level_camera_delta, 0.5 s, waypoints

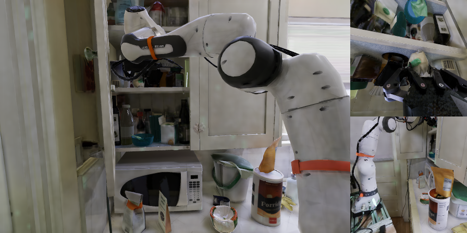R -191 -96 888, -15 65 74, -97 6 -25, 49. Camera 598, 0 10 99, 100 1 0

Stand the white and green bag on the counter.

R504483487500500500460
